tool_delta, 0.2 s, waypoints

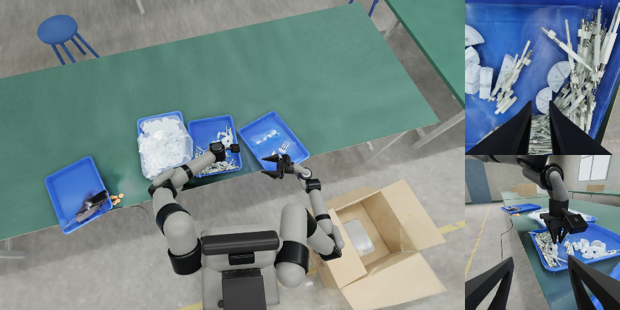R 133 1148 434, -100 -1 10, 10 -1 100, 59. L -87 1245 508, 0 100 0, 20 0 -98, 19. Camera 1284, -1 92 39, 100 1 0

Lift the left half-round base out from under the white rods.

R500501498500500500499 L501500504500500500501
